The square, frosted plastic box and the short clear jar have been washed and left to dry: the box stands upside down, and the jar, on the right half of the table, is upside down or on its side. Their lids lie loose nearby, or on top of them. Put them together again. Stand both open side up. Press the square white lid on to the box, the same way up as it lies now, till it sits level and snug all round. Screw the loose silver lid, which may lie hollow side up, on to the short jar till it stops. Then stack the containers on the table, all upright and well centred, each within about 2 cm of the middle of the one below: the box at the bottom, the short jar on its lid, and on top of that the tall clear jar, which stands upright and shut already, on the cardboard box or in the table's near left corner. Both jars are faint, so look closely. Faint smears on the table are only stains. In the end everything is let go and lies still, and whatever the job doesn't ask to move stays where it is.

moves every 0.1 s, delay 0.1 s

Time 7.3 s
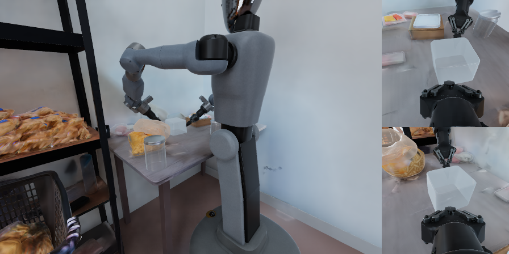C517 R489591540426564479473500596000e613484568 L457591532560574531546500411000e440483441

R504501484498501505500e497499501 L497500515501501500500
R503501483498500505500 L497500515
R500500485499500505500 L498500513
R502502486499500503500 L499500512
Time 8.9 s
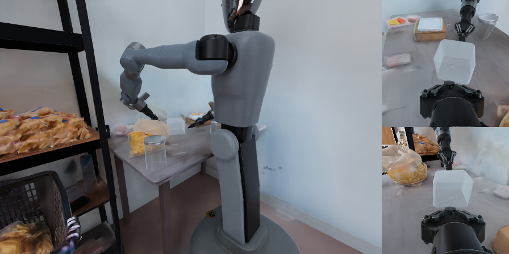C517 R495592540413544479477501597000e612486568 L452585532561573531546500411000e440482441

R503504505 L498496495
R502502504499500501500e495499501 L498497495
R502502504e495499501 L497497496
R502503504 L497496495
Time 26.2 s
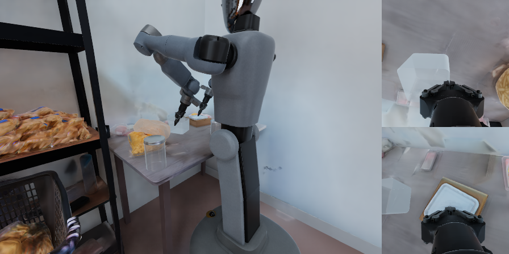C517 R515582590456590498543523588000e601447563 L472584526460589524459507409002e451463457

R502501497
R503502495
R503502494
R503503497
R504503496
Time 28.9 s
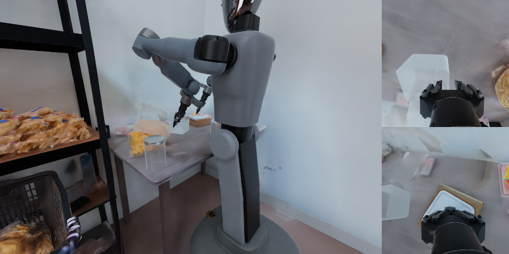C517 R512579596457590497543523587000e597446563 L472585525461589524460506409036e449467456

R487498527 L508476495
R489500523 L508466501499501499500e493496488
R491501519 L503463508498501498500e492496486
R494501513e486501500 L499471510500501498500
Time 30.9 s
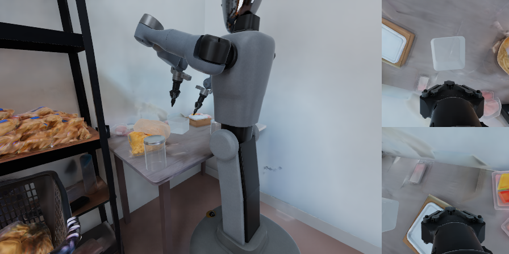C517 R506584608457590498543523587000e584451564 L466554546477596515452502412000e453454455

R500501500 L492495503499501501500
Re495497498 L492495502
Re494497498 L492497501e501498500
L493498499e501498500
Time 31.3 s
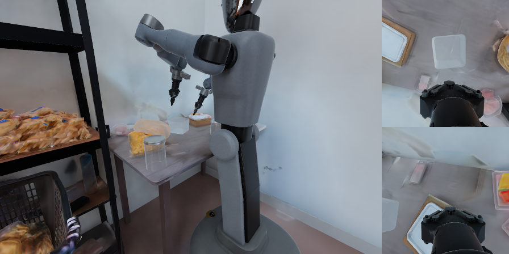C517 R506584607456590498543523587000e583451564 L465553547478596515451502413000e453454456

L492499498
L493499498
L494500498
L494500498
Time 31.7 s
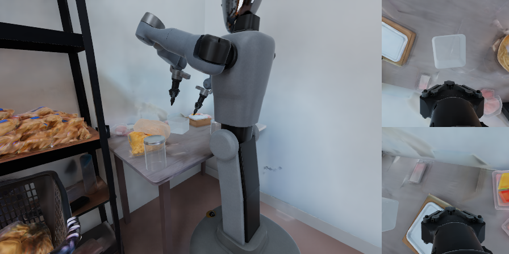C517 R506584607457590498543523588000e583451564 L465552547477596515451502413000e454453456

L496501498
L497501499
hold
hold
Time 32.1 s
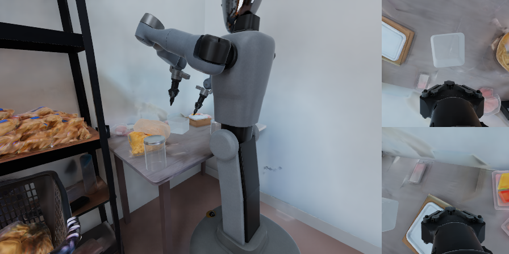C517 R506584607456590498543523587000e583450564 L464553547476596514451501413000e453454456

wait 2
R501500497
R502500495
R504500492
R506501491
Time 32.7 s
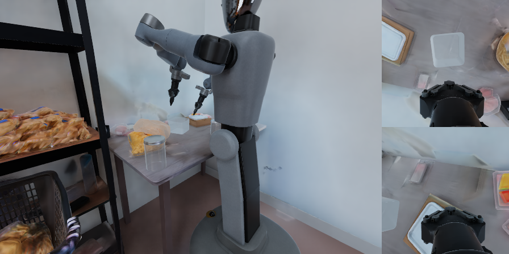C517 R506584606456590498542523588000e583450564 L464553547476596514451501413000e453454456

R508501489
R508502487
R508502486
R508501485
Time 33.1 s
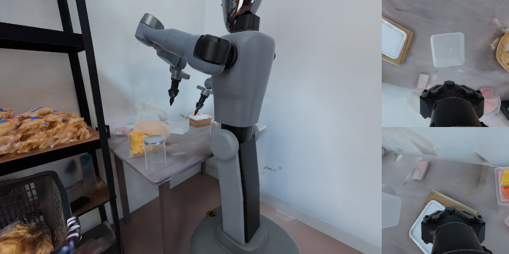C517 R509584603456590498543523588000e586448563 L464553547476596514451501413000e453454456

R508501487
R507501488
R506502492
R504501495
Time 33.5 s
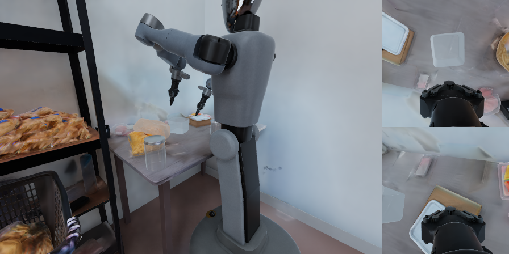C517 R511584598456590498543523588000e588446563 L464553547476596514451501413000e453454456

R502494499
R501487500
R504481497498503503530e523494497
R508480492496505506530e535495497
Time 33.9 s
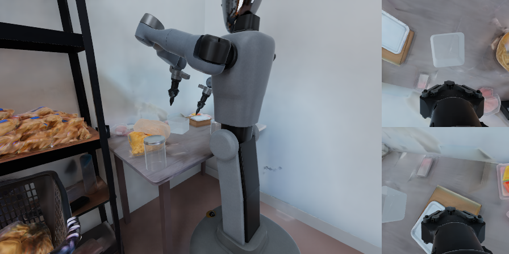C517 R511580598456590498543523587002e592444562 L464553547476596514451501413000e453454456

R515486486493509509524
R518491481491512511507
R522495478489513511500
R520494477489512512500
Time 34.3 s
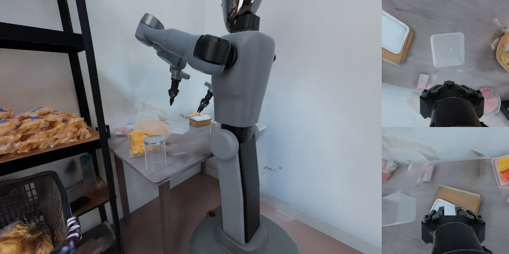C517 R519574592442582496552540576029e612445560 L464553547476596514451501413000e453454456

R518492479490512512500
R520493478490512512500
R518492478490512512500e559525481
R518492478490513512500e554524478
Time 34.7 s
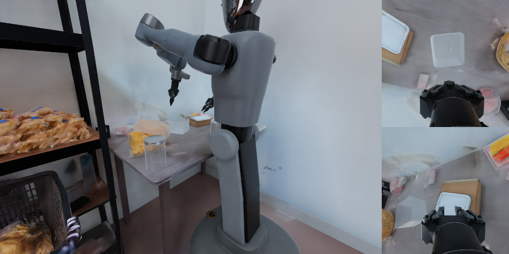C517 R526571586430571497555556562029e629450556 L464553547476596514451501413000e453454456

R517492478490512512500
R516491478490512513500
R517496481490512512500
R518501481490512511500
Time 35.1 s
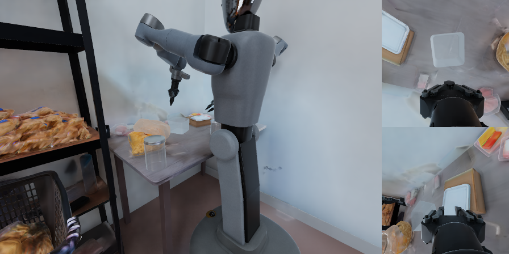C517 R534568578417556503552576540029e644454549 L464553547476596514451501413000e453454456

R517505484490512511500
R516509485490512511500
R514512487490512512500
R513514487490512512500
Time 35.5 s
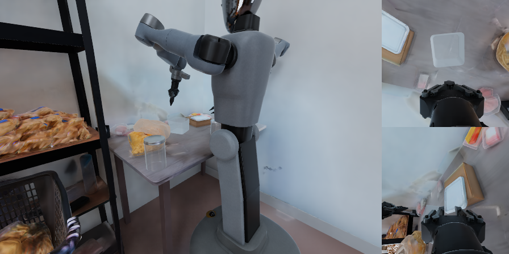C517 R539569573411543511545587523029e646456548 L464553547476596514451501413000e453454456

R513514489490511510500
R512513491492509508500
R509510493494508507500
R506508495496505504500
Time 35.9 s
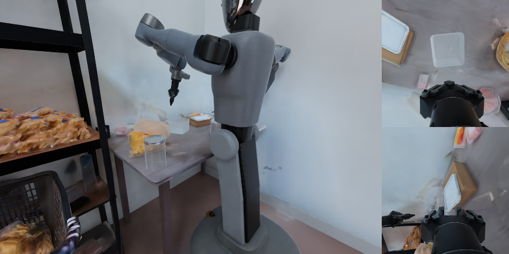C517 R543573570407532520534594506029e649465548 L464553547476596514451501413000e453454456

R505507496496503503500
R505505497497504503500
R505507495496504503500
R504505495497503503500
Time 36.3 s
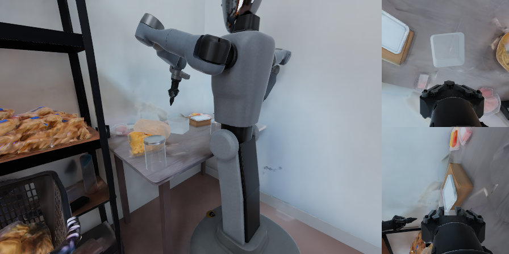C517 R545575569407528524529596500029e651470547 L464553547476596514451501413000e453454456

R503505496497503503500
R504506496497503502500
R504505496497503503500
R503504497498502502500
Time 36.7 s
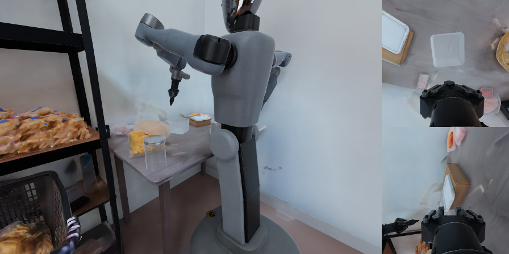C517 R546576568407525527525597495029e652473547 L464553547476596514451501413000e453454456

R502504498
R501501499
hold
R500501498
R500502498
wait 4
R494507511501499504500
R489512520502499507500
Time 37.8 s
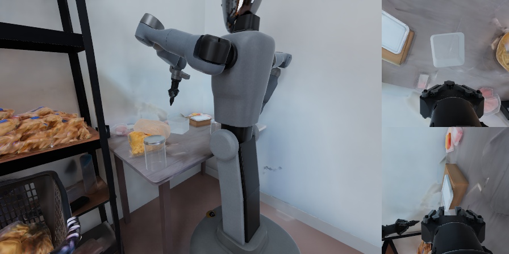C517 R547578568407523527523597494029e653476546 L464553547476596514451501413000e453454456

R490513526503500507500
R494507519502500505500
R493505515502500503500
R490503511
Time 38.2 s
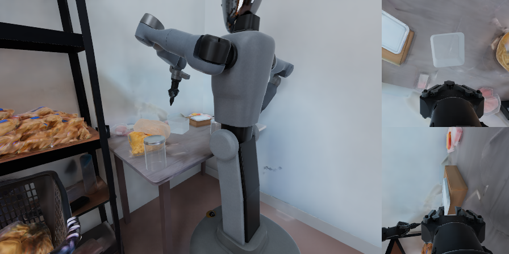C517 R543582574405515527515599496029e656490543 L464553547476596514451501413000e453454456

R489501510
R490500508501500502500
R492500507
R494501506
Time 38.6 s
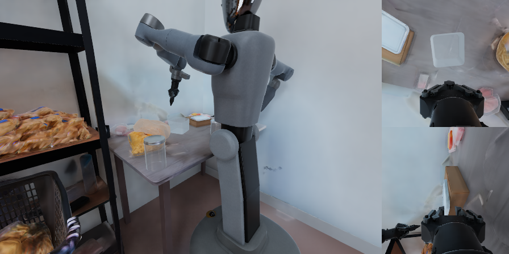C517 R539584576405513527513599497029e656495542 L464553547476596514451501413000e453454456

R495500505
R496499503
R496499503
R495499503
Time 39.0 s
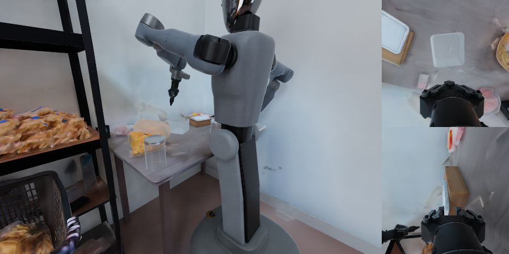C517 R538584578405513527513599497029e656497541 L464553547476596514451501413000e453454456

R495499503e502507495
R496499503e502507495
R499500502500500500470
R500500501500500500470
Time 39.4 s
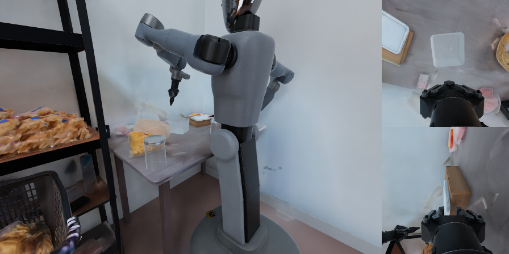C517 R536584578404513527512599497024e656499540 L464553547476596514451501413000e453454456

R500500501500500500481
R501503500499500500489
R501503500499500500489
R501503500500500499489
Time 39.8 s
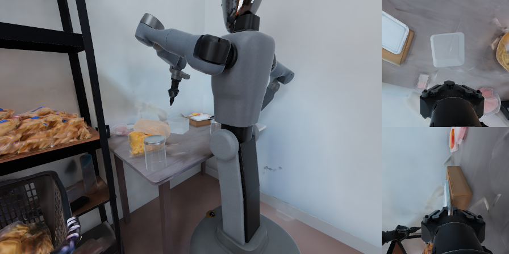C517 R535583579404511527511599497011e657500540 L464553547476596514451501413000e453454456

R501502500
R501502500
R501502500
R501502500
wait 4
R501492500501500504490
R501482500502500509490
R498467498502499510490
R496456496502499509491
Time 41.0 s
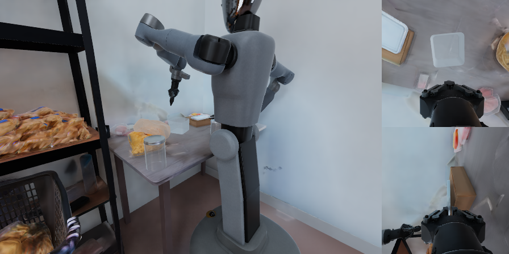C517 R536580578404506527506600499010e657500540 L464553547476596514451501413000e453454456

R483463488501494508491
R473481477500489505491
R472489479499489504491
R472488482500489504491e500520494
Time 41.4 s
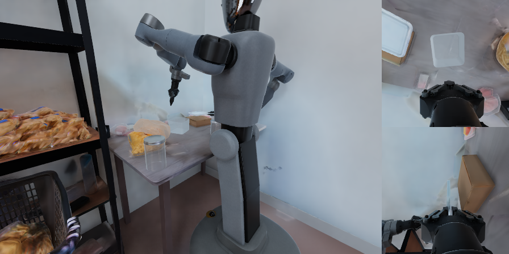C517 R530571572401500517499600498009e656499541 L464553547476596514451501413000e453454456

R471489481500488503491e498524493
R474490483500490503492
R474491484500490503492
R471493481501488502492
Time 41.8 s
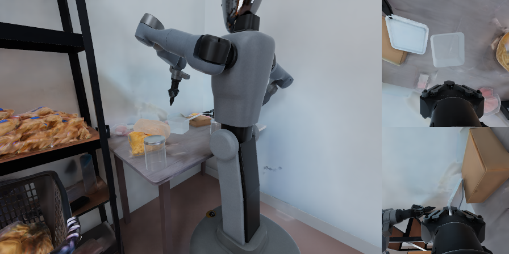C517 R519570563400498500498600497008e655507539 L464553547476596514451501413000e453454456

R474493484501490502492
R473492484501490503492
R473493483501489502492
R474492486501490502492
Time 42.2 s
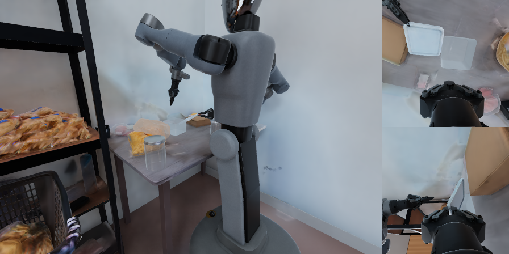C517 R509570554401498484499600498008e651515539 L464553547476596514451501413000e453454456

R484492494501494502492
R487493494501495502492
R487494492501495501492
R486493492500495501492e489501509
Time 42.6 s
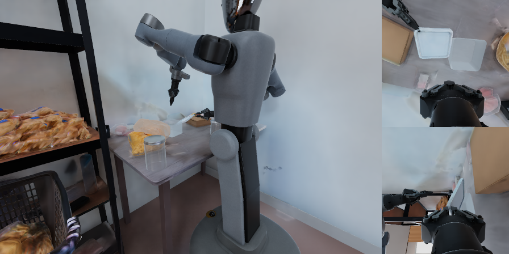C517 R503570550403499474499600499008e646521540 L464553547476596514451501413000e453454456

R489493494500496502492e489498511
R491493496501497502492
R493493498501497501492
R493493497500497501492
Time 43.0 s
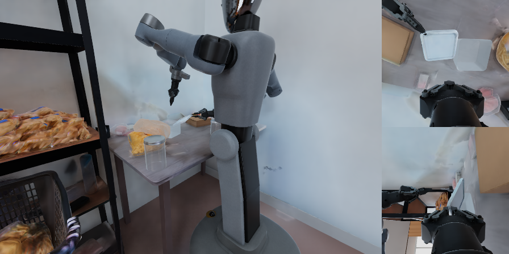C517 R499570547405500469500600499008e642521543 L464553547476596514451501413000e453454456

R494493498
R494494497500498502492e493495509
R494494497e492493511
R495493499501498502492
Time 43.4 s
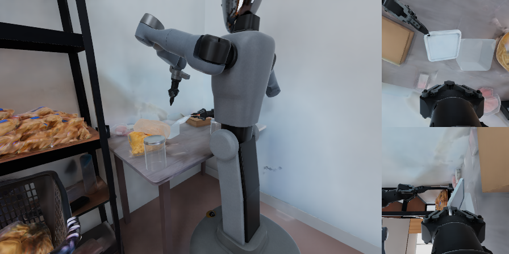C517 R497570545406500466500600499008e640521545 L464553547476596514451501413000e453454456

R497493501
R498493501
R498493500
R498493500
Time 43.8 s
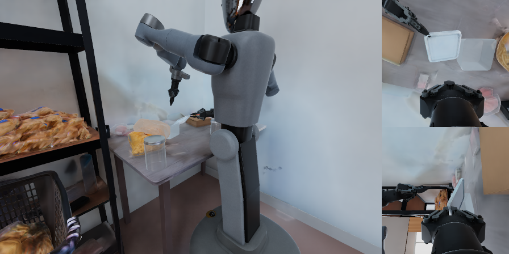C517 R497570546406500465500600500008e639520546 L464553547476596514451501413000e453454456

R498493500
R498493500
R499495500
R499496500
R499497500
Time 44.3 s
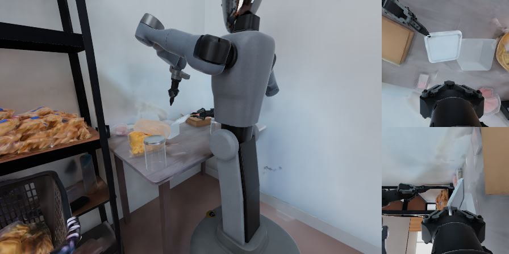C517 R497569546406499465499600500008e639521546 L464553547476596514451501413000e453454456

R499498500
hold
hold
R507499503 L501505491502500495500
R514498505 L501510483505501490500
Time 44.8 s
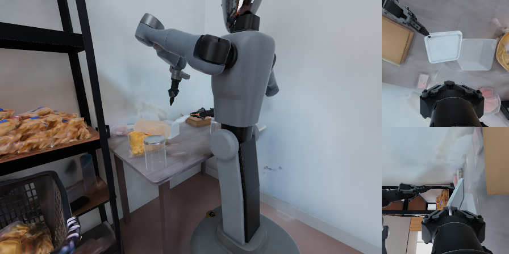C517 R497568546406498465498600500008e639520546 L464553547477596515451502413000e452454454

R522498509 L500517473507502487500
R525498509 L504520469508503485500
R517500506e506482505 L505514477505503490500
R517497506e506480505 L506514478505503490500
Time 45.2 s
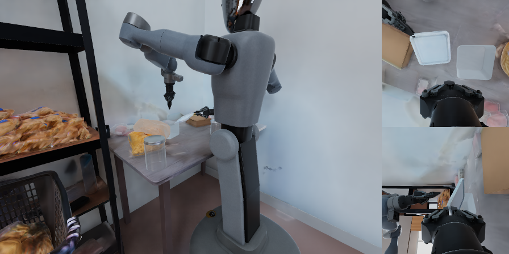C517 R504566549406498465498600500008e643515546 L462558537494597525452519414000e441459436

R522491508 L508516475508503486500
R517493508 L500515476505501490500
R517493505 L504515477505502490500
R521487505 L507515476508503487500
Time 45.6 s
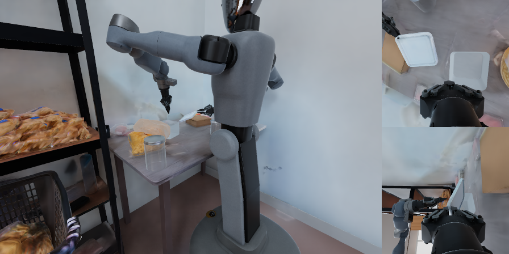C517 R511563551406498465498600500008e645508548 L464563529510594534453535419000e436465421

R517491507 L499516477504501490500
R515491506 L506522489502501494500
R520487506 L508528499504501495500
R517491507 L505527495501500496500
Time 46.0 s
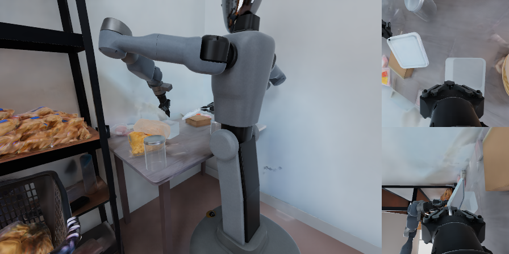C517 R519557554406498465498600500008e649500547 L465572524522588542457547423000e434472411

R516491505 L504527499
R520487505 L504528508
R517491507 L505526505
R507498502 L505519507
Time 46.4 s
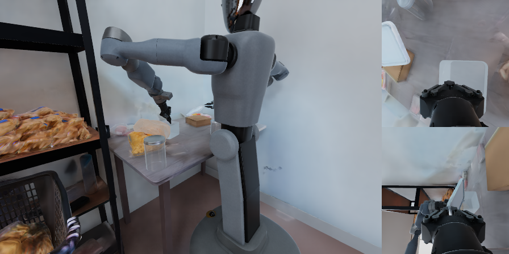C517 R524553557406498465498600500008e651493547 L466581524524588541458547423000e433477413

R502502499 L506514514
R501502500 L513511521
R501502501 L515505527
R501502500e498495502 L517500532
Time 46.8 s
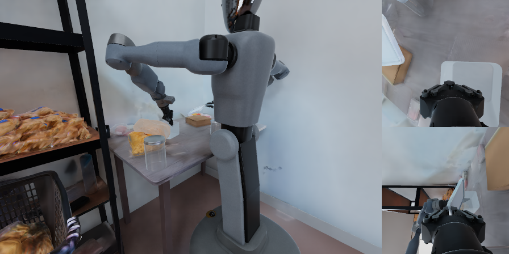C517 R525552557407498465498600500008e651492547 L471587532524588541458547423000e434481422

R501502500e498495503 L517501532
L511501522
L511500522
L513500527
